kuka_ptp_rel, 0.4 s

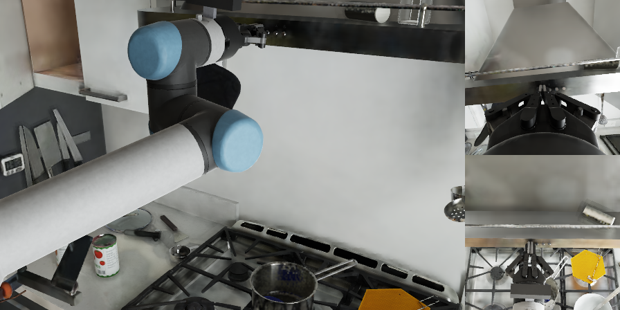R joints -201 -105 93 -169 -69 6, 555 28 786, 100 0 0, 0 -100 -10, 1. Camera -232 -429 897, 78 50 -37, 54 -84 0

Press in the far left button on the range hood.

PTP_REL {A1 -0.51, A2 -0.83, A3 0.54, A4 0.31, A5 0.50, A6 -0.10}
GRIP(1.5)
